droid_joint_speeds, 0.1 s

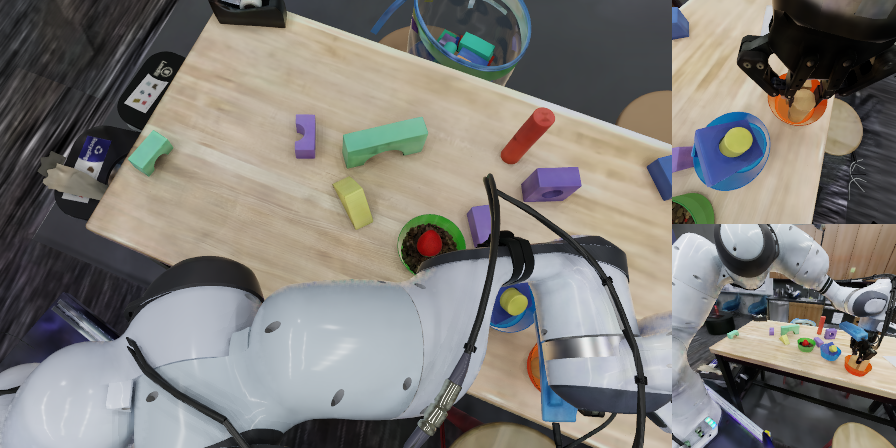R joints -26 37 -26 -84 16 116 4, 481 -515 75, -4 0 -100, -87 -50 4, 37. Camera 274 -230 876, 25 17 -95, 55 -83 0

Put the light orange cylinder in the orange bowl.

[0.01, -0.02, -0.01, -0.05, 0.04, 0.06, -0.02, 0.38]
